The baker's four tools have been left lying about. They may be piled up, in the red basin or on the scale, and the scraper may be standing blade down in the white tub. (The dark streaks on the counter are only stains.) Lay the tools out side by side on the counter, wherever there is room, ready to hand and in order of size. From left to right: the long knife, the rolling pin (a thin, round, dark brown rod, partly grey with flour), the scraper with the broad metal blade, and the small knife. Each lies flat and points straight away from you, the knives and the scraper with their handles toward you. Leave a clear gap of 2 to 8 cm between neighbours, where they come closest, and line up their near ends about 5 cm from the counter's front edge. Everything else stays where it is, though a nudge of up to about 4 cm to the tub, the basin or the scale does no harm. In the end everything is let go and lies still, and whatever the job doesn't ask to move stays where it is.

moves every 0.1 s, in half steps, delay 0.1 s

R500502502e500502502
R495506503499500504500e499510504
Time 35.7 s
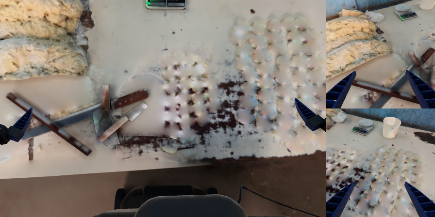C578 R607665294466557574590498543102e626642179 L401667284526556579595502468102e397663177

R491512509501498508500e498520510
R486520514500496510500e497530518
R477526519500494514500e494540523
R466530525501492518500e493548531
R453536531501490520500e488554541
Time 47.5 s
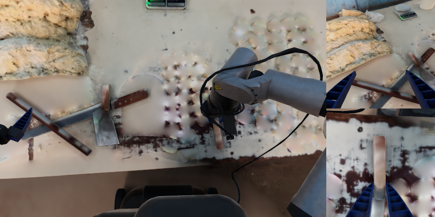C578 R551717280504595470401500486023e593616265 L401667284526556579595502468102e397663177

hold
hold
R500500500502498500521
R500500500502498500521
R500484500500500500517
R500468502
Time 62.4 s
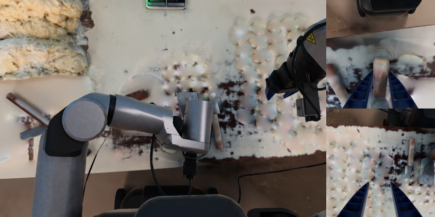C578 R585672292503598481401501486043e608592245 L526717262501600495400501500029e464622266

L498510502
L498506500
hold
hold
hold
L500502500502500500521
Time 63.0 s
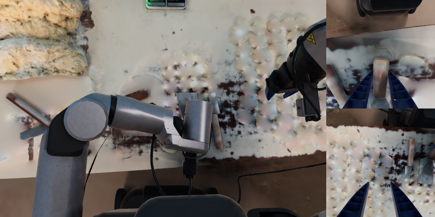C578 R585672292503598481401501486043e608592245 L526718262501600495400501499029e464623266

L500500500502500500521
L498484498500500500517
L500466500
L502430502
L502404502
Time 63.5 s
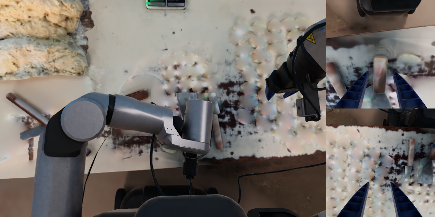C578 R585672292503598481401501486043e608592245 L525712262500600494400500499049e464620266

L504434503
L504478503e503480496
hold
hold
hold
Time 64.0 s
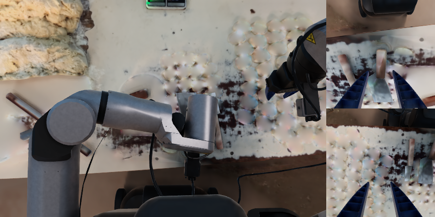C578 R585672292503598481401501486043e608592245 L526704262501600495400501499049e462614265

hold
L500498502e496502501
L497494508497496495500e481510505
L496488516492490487500e454520507
L486484526489482482500e432532510
L472480538485478479500e412544505
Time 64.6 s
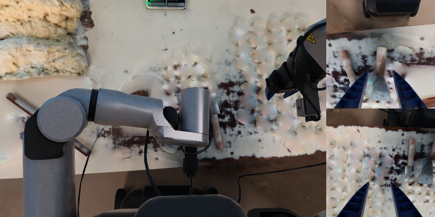C578 R585672292503598481401501486043e608592245 L525702265507599492400507494049e456617266

L454482552485472478500e395554496
L432488562487464478500e383558484
L405496568487462480500e373560469
L374504570491458482500e368558450
L342514567494454489500e367550431
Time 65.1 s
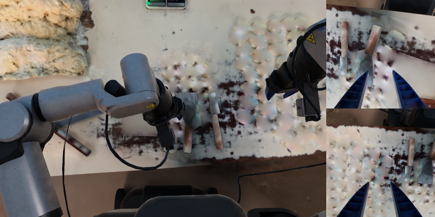C578 R585672292503598481401501486043e608592245 L504698282531594487411524461049e425630259

L316522553494454497500e373538416
L297526534497454504500e385524404
L283524514498456510500e397508395
L281520491497460518500e415492394
L288512474498464524500e432478401
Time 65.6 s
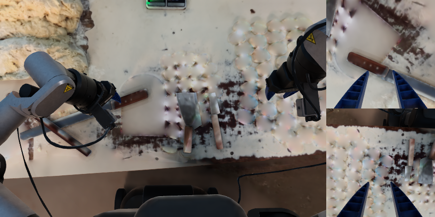C578 R585672292503598481401501486043e608592245 L451704290529596497432519429049e397634237

L304500460498472526500e447466409
L327490453496478526500e461458421
L355484454496482526500e475458438
L385482458496486524500e483462451
L418484467497492518500e491470466
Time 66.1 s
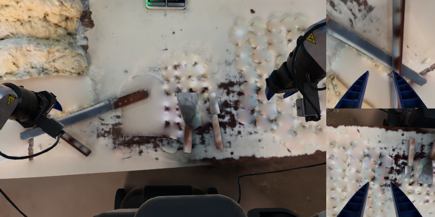C578 R585672292503598481401501486043e608592245 L410701279507600499444503417049e387627219

L452490481498496510500e495482481
L481496491e499494494
L496500497
hold
hold
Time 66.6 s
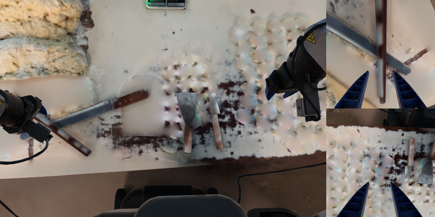C578 R585672292503598481401501486043e608592245 L404700277503600499446500416049e386623215

hold
L498510500500500500509
L498518500500500500509
L496538499498502500505
L492550497e501504506
L495540495e501494504
L492528497
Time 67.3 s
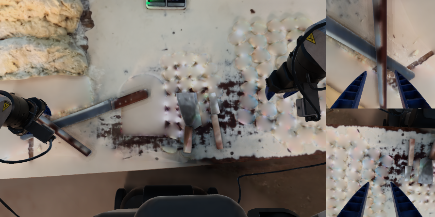C578 R585672292503598481401501486043e608592245 L403708276503600498445500416057e386626216

L496526501
L496528499500500502500
L496524499
L496518497
L496516497e502492502
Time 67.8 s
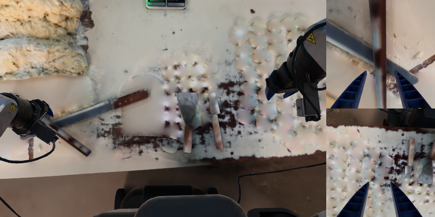C578 R585672292503598481401501486043e608592245 L402713277502600498445500417057e386627216

L496514497e501490504
L496510499
L498508502
L498510502
L498508500
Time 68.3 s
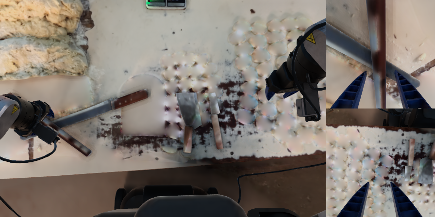C578 R585672292503598481401501486043e608592245 L402716277502600498445500417057e386627217

L498506500
L498504498
hold
hold
hold
L498500500500500500460
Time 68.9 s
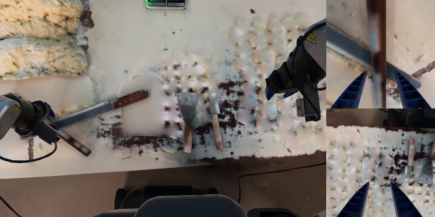C578 R585672292503598481401501486043e608592245 L402717277502600498445500417057e386627217

L498500500500500500460
L498500500500500500460
L498500500500500500475
L498500500500500500476
L498500500500500500476
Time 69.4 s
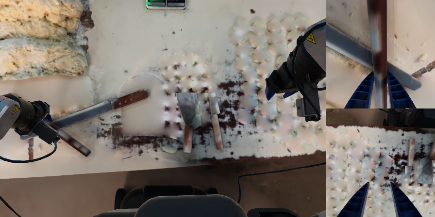C578 R585672292503598481401501486043e608592245 L402717277502600498445500417025e386626217

L500488500
L500476500
L502448502
L505424507
L502446510
L505480509
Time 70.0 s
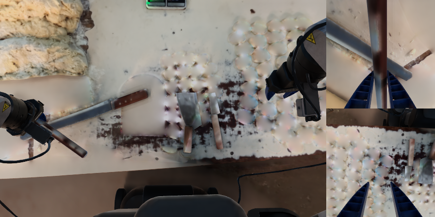C578 R585672292503598481401501486043e608592245 L401706276502600498445499416025e386622216

L506496503
L506498503
L504498503
L504498503
L504498503
L504498503
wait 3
L512500504e501502504
L545504511501500496490e504510517
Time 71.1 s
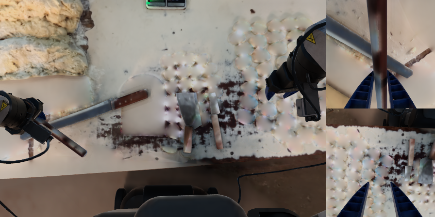C578 R585672292503598481401501486043e608592245 L402706277502600499445500416025e387622217

L588508517499504492490e509518534
L628506522500508488490e517522551
L655500519500512488490e525518564
L668492509499518492490e535512578
L668484497500520498490e546500584
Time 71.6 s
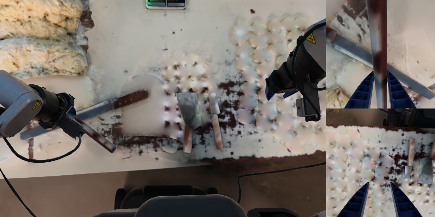C578 R585672292503598481401501486043e608592245 L436706281511599498441505420025e392624230

L652478485501522504490e554486585
L627478475503522509490e559474578
L600480471504520513490e561466566
L569484470504518515490e557464553
L542488476504514513490e545468537
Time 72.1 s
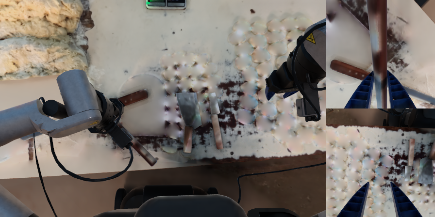C578 R585672292503598481401501486043e608592245 L465701276505600498430502429025e404621246

L521494485505508509490e527480520
L507500493e511492508
hold
hold
hold
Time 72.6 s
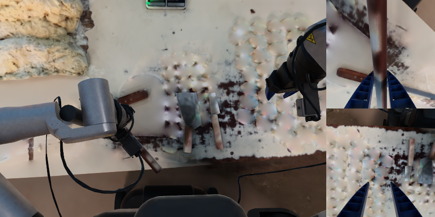C578 R585672292503598481401501486043e608592245 L469700273500600500426500433025e411618252

hold
L503502507500502500490e503502505
L515504521500510500490e516506513
L530506539500520500490e531512525
L544508553500526500490e545516535
L555512561500532498490e559520539
L565514565502536498490e567524539
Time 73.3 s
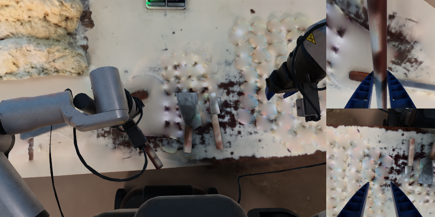C578 R585672292503598481401501486043e608592245 L478702283501600500414501449025e420621258

L569518563502538500490e577526538
L572518556500540500490e582526535
L570520547500538500490e581524526
L563518538500532500490e576522520
L552516528498528502490e565520514
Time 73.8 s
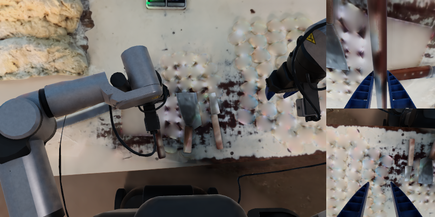C578 R585672292503598481401501486043e608592245 L495707295501600500402501480025e436626265

L539514520498522502490e551516508
L525508512500512500490e530508505
L509502505e510502502
hold
hold
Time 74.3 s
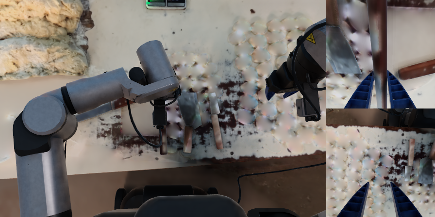C578 R585672292503598481401501486043e608592245 L502709299500600499400500493025e446629267

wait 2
L498508502
L498518502
L498526500
L498524498e508486501
L498520498e510478502
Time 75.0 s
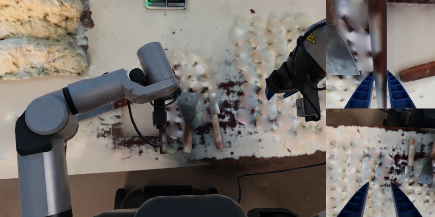C578 R585672292503598481401501486043e608592245 L502713299501600499400501494025e446630267

L493514503
L496512501
L500512500
L498514500
L498514498e508490501
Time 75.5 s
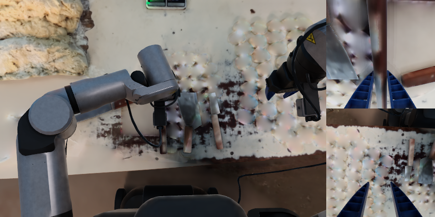C578 R585672292503598481401501486043e608592245 L502716299500600500400500494025e448628267

L498512498e508486501
L496504501
hold
hold
hold
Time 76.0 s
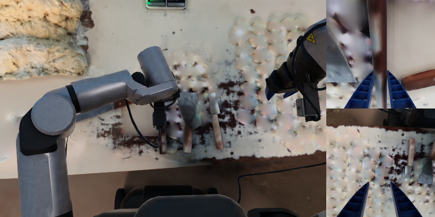C578 R585672292503598481401501486043e608592245 L501718299500600500400500493025e448627267

L500504500
L500508500
L500508498
L498506498
L498506498
L500506498
L500506498
L498506498
L498506498
L498506498
L498504498500500500523
L498504498500500500523
L498488498500500502519
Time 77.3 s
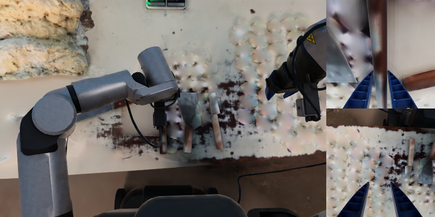C578 R585672292503598481401501486043e608592245 L502719299500600500400500494044e448626267

L498470500
L500444502500496500500
L498428502500490498500
L490442500502480498500e487448494
L482466497500472500500e485454494
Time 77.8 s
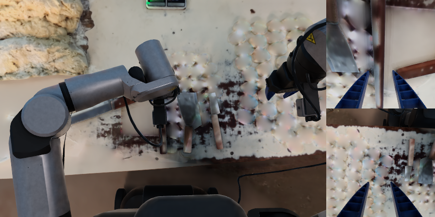C578 R585672292503598481401501486043e608592245 L501707299501600499401500485047e446621266

L470486497500468502500
L470494499502464500500
L470498495500462500500
L472498498500462500500
L472498496500462500500
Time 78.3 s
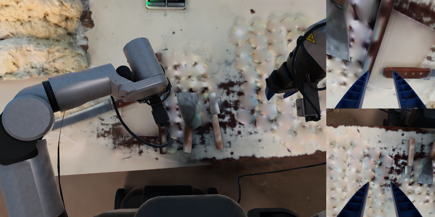C578 R585672292503598481401501486043e608592245 L493705298500600499412500453047e441615265

L470498495500464500500
L470498495500464500500e483480491
L470498495500462500500e483480491
L470496497502462502500
L472498496500464502500
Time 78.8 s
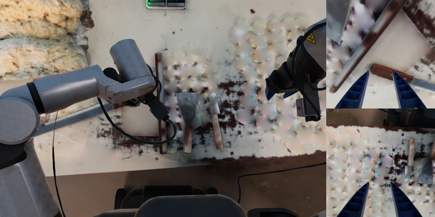C578 R585672292503598481401501486043e608592245 L486705297500600500434500424047e435611263

L472498496500464500500
L470498495500462500500
L470498495500462500500
L472498496500464500500
L470498495500464500500e473506492
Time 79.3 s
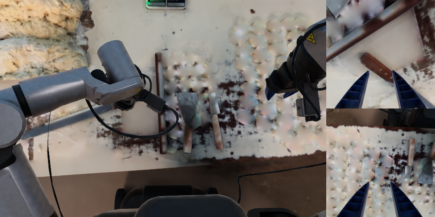C578 R585672292503598481401501486043e608592245 L478705297500600500464500407047e430610261

L472498496500462500500e471508492
L473498494500462500500
L472498496500464500500
L470498495500464500500
L472498496500462500500
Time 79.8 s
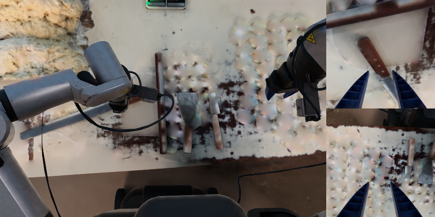C578 R585672292503598481401501486043e608592245 L471705296500600500499500400047e424610258

L474498496500466500500
L478498497500472500500
L482498497500476500500e483508493
L492498497500488500500e486512496
L494500497500490500500
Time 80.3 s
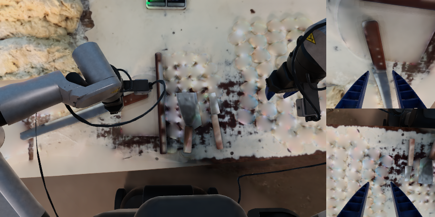C578 R585672292503598481401501486043e608592245 L466705295499600500523500403047e420610256

L492500497500488500500
L488498498500486500500
L488500498500486500500
L490500497500486500500
L492500497500490500500
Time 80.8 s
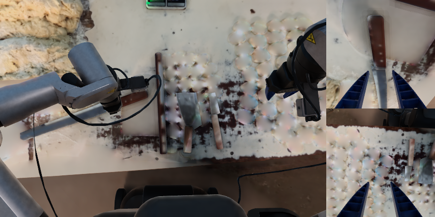C578 R585672292503598481401501486043e608592245 L463704295500600500535500406047e419610255

L496500497
hold
hold
hold
hold
L498514500500500500518
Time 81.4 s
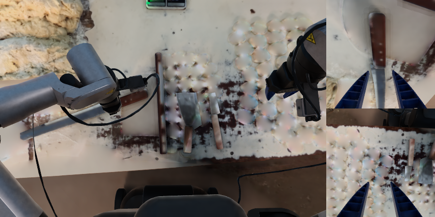C578 R585672292503598481401501486043e608592245 L463704295500600500536500407047e418610255

L498530500500500500518
L496542497498498500510
L498540500
L498534500
L498526500e495528503
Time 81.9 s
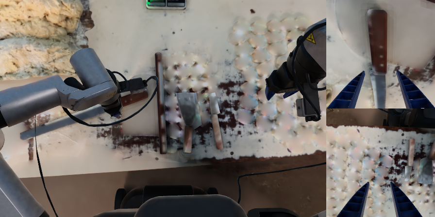C578 R585672292503598481401501486043e608592245 L463713295500600500537500407065e418614256

L498520500e494526501
L502516498
L502512500
L502512500
L500512500
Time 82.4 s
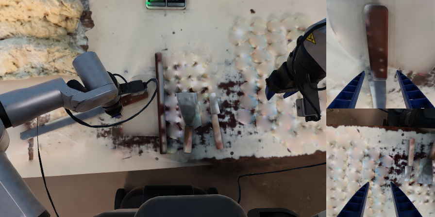C578 R585672292503598481401501486043e608592245 L462717295500600500537500407065e418618257

L500512500
L500512500
L500508500
hold
hold
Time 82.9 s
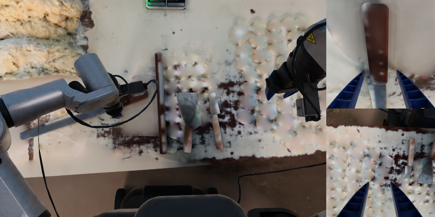C578 R585672292503598481401501486043e608592245 L462719295500600500537500407065e418619257

hold
hold
L500500500500500500460
L500500500500500500460
L500500500500500500460
L500500500500500500465
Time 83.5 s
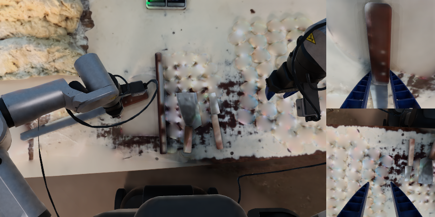C578 R585672292503598481401501486043e608592245 L462719295500600500537500407035e418619257

L500500500500500500465
L500500500500500500465
L500488500
L500474500
L506448499500508502490
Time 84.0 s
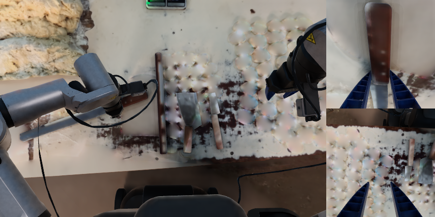C578 R585672292503598481401501486043e608592245 L462718294500600499537500407035e419618257

L512428498499514506490
L519420497498522510490
L521420493498528512490
L526422490498532512490
L526422490500532514490
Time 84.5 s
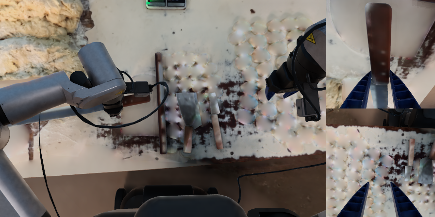C578 R585672292503598481401501486043e608592245 L465699292489599497518499402035e423609257

L519452497501518508490e533456499
L510482502502506502490e519470497
L495496503
hold
hold
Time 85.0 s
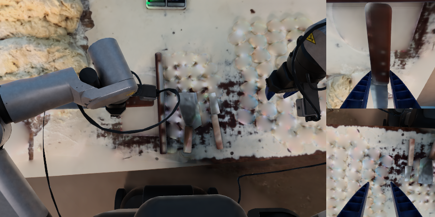C578 R585672292503598481401501486043e608592245 L467693291485599498510500400035e427603257

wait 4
L502502498500506500490
L503502496500512500490
L507506493500522500490
L511508494500530500490
L515508492500536500490
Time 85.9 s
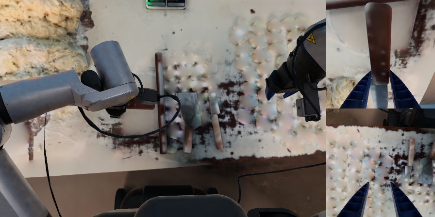C578 R585672292503598481401501486043e608592245 L468694291485599501495500400035e427603257

L516510490500538500490e506492499
L516510488500538498490e504492499
L514510490500536500490
L514510490500536500490
L514510488500538500490
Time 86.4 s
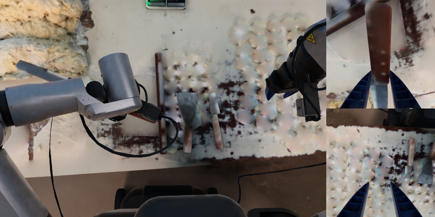C578 R585672292503598481401501486043e608592245 L472696288487599506462500408035e428603257

L516510488500538500490
L516510490500538500490
L516510490500538500490
L516510488500538500490
L516510488500538498490
